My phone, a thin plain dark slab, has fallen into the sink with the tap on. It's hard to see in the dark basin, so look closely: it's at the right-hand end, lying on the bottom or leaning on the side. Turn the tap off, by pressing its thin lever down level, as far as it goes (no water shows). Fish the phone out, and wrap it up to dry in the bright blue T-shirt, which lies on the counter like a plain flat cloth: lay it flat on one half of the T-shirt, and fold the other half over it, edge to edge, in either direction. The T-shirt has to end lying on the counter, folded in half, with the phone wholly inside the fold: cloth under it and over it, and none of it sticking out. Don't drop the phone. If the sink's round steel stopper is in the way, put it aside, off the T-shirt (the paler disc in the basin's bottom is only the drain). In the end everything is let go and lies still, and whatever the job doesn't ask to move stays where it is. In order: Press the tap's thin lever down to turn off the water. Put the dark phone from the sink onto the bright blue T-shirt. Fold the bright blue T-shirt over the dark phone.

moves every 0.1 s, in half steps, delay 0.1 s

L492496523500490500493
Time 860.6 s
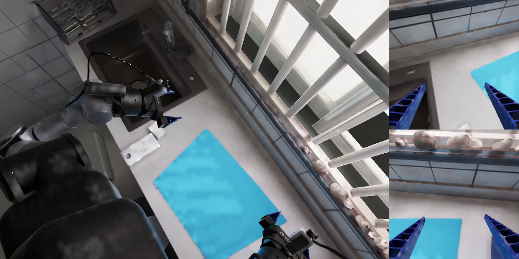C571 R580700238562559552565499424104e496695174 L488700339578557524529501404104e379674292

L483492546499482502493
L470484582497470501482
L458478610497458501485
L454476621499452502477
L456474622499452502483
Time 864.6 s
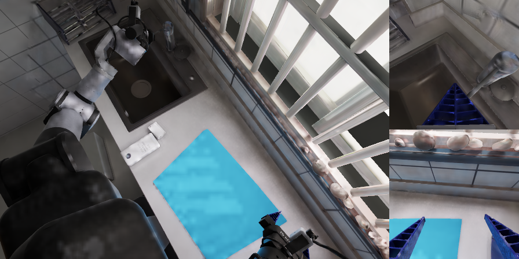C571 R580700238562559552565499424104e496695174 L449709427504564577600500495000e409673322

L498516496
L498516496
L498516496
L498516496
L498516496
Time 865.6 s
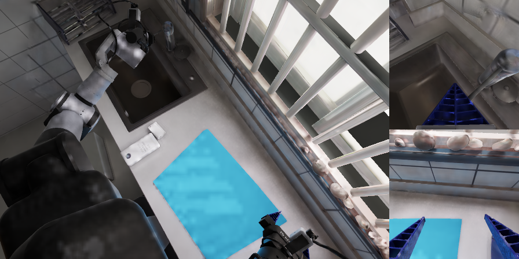C571 R580700238562559552565499424104e496695174 L448712427504563578600500495000e409674320

L498532487
L498534487
L500500500500500500500
L500500500
L501504498
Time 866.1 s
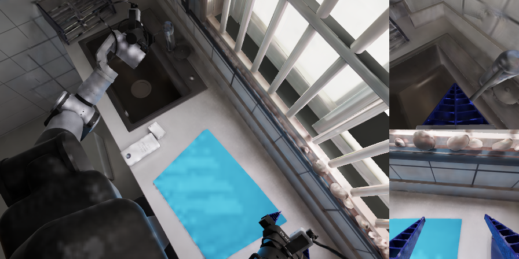C571 R580700238562559552565499424104e496695174 L448712428504562579600500495000e409674320

L501504498
hold
L500486484493500496514
L502470469487498495507
L501448441475498488509
L502432419464496482505
L503466405461494480526
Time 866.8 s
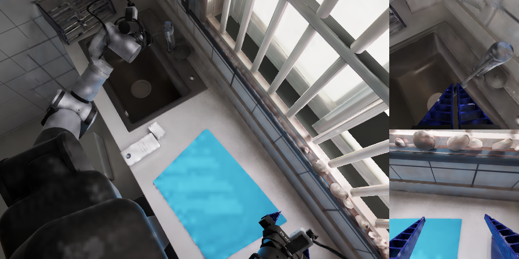C571 R580700238562559552565499424104e496695174 L448707417508574567600492498010e407673321

L512514394456496477523
L511546384449496476534
L507550387451492477524
L509556388451492477535e472510477
L509556388451494477524e463506477
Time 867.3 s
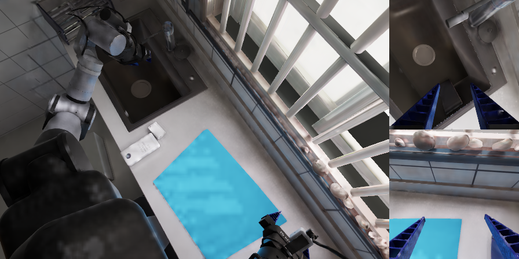C571 R580700238562559552565499424104e496695174 L451711391521591535596474509055e406674320

L500566399454494481536
L503572405454494481525
L505588422455494482514e486510480
L505604438458494481500e489502491
L493610459464496486500
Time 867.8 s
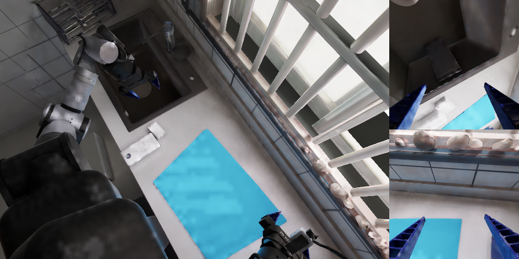C571 R580700238562559552565499424104e496695174 L455732364542590493588461528102e401677314

L498606476469496489500
L505576487477496492500
L503550490485496494500
L501522498495498497500
L500506500
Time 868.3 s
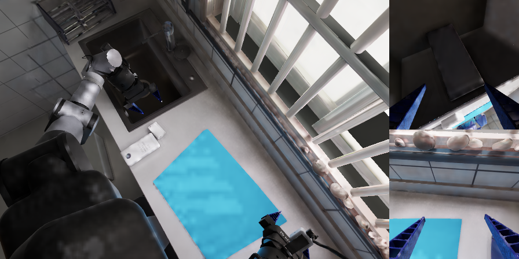C571 R580700238562559552565499424104e496695174 L455752358550583476584461538103e408677317

hold
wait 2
L517510498
L535520495503504502500
L535524490
L527522492
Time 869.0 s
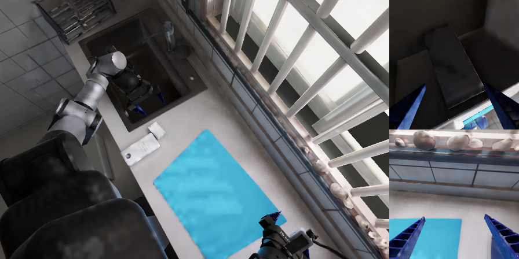C571 R580700238562559552565499424104e496695174 L459755358549584476584461537103e410678317

L518524492
L515526490
L508516493500500500460
L503504495499500502460
L501500498500500500463
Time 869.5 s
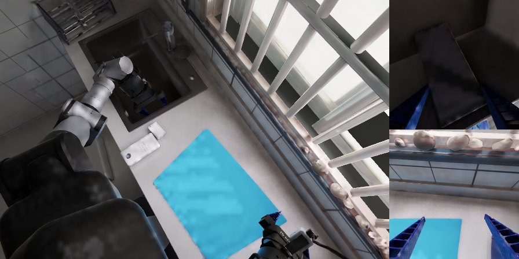C571 R580700238562559552565499424104e496695174 L463760357549584476585461537088e414679317

L502500497498500499466
L500500496498500499467
L500500496498500499467
L502500497
L502500497
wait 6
L497480501
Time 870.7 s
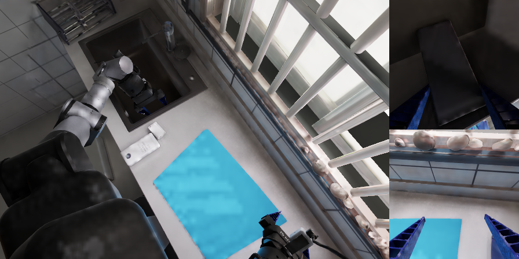C571 R580700238562559552565499424104e496695174 L462760357549584477584461537085e414679317

L493458508
Re520492465 L497422514511510497469
Re526490455 L499398518521518496469
L504380518531526494470
L508372514536530493490
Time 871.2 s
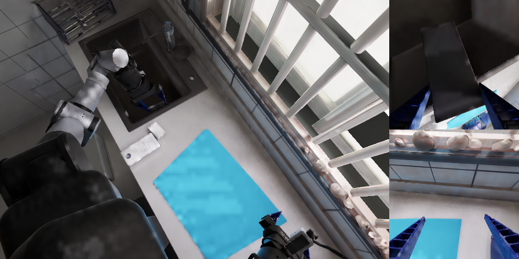C571 R580700238562559552565499424104e499693169 L462743357548585478587457526083e407678316

Re525488459 L512374507540534490490e434460506
Re529484452 L515380502542536491490e432448514
L523420481545540493490
L540448463547544490490
L550484444547544490490
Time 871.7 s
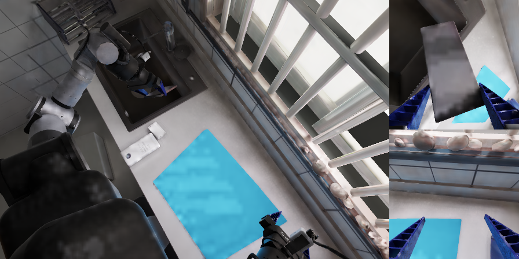C571 R581700238562559552565499424104e501692165 L467716355551586492583449479083e394672315

Re519488471 L557508436547544490490e472514461
R494510494497502505500e523488476 L561524422543544490490e475516456
R485518489491502511500 L561528422545544489490
R475532483486506520485 L563530416544544488490
R468542475482510527485 L563528414544544488490
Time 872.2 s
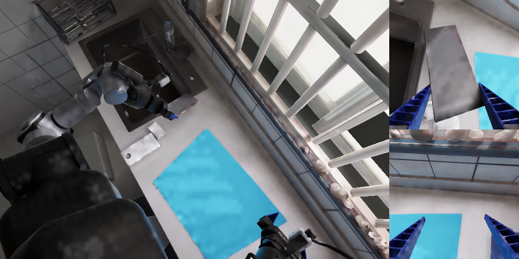C571 R579702237560563550564500424104e504691163 L481719340557582505563460433081e389677305

R462550469480510532480 L558530402540540490490
R459552470477510533487e546484503 L554532393535536490490
R459554470477512533482e548480500 L544530389528530491490
R462554465475512532487 L533528390522524494476
R462554465476512535482 L520528387514518496493
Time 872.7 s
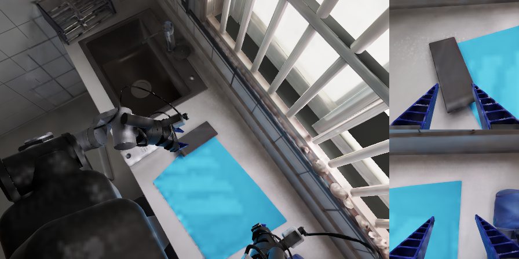C571 R567717229539588529556503417069e513688166 L495728313567573513531488406056e388684287

R500500500500500500487 L500500500500500500500
R500500500500500500494 L500500500500500500500
R483512493495502509500 L505500498510502499500
R498508492497504505500 L504504472
R505500496 L500498504
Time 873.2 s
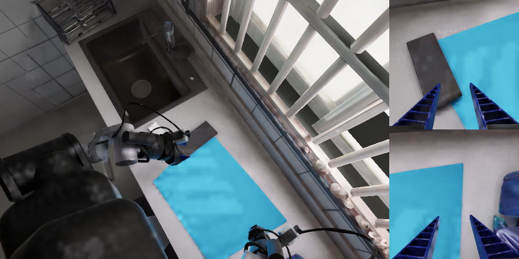C571 R562722227530593524554504416053e520683162 L497731304568572512526491404052e388685280

R505500496e491508511 L500498504
R504500498e491508511 L500498504
R503500495 L500498504
R503500495
hold
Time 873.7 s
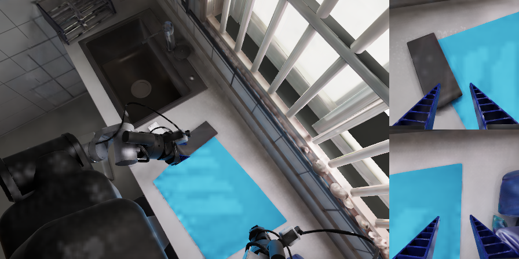C571 R563722227530593523553504416053e519684163 L497731304568572512526491404052e388685281

hold
hold
hold
hold
hold
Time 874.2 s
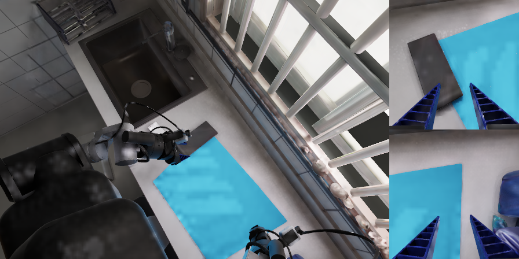C571 R563722227530593523553504416053e519684163 L497731304568572512526491404052e389685281

R501500498498500499488 L505504512496492511509
R500500500498500499488 L510508524493482524509
R492510493494502506494e522482485 L523508536489474535523
R488520484490504513500e533472482 L525512544483468546519
R484532475485506519500 L533508551483466546527
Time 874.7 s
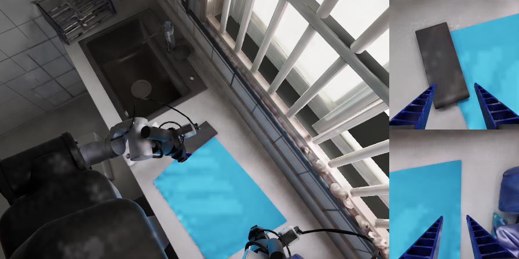C571 R561723226527594520552503415042e522682162 L498734310548586515543492410073e405691288

R478540469480510523500 L531510547485468547519e650478592
R483534474483508518500e538468494 L521508535488476537517e595450616
R490522481487504511500 L513506530494484527509
R496510491494502506500 L503504515497494514500
L502502504e508488518
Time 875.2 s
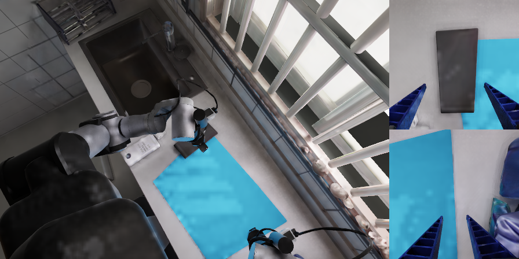C571 R557730220513599507547500412042e529676161 L503736319516598512563500423102e434686308

hold
hold
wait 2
L499504497
L502508497497500498500
L501510498e485486522
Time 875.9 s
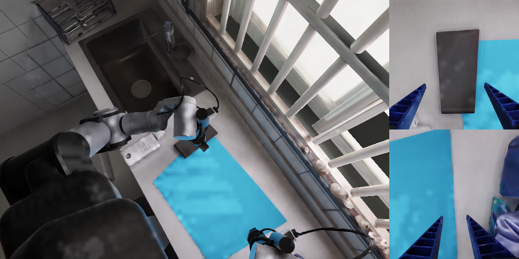C571 R557731220512599506546500411042e529676161 L503736319514598511563500423103e434684311

L498512499497500498500e483480530
L499510502499502497500
L498508499497500498500
L497510498497500498500
L499510502497500498500e486482524
